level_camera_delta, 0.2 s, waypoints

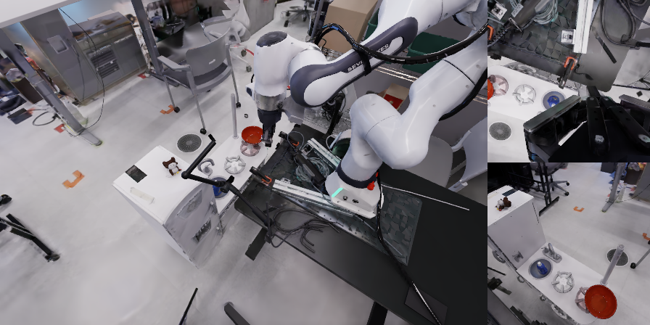R 84 593 503, 6 100 -8, -23 -6 -97, 0. Camera 1172, 0 81 58, 100 0 0

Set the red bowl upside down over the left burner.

R493537528504504493499
